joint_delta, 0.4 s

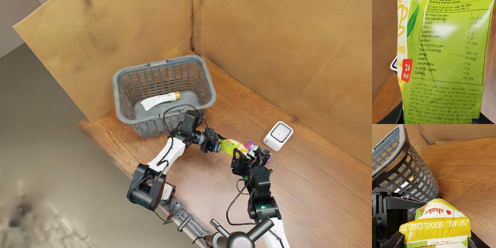R joints 48 83 61 -1 -4 37, 302 106 278, 56 74 -37, 50 -66 -56, 42. L joints 16 73 42 -16 63 75, 317 184 210, 54 -78 -33, -80 -36 -48, 38. Camera -59 40 1150, 32 31 -89, 66 -75 -2

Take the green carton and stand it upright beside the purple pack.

R500500500500501500497 L561486536358528590525
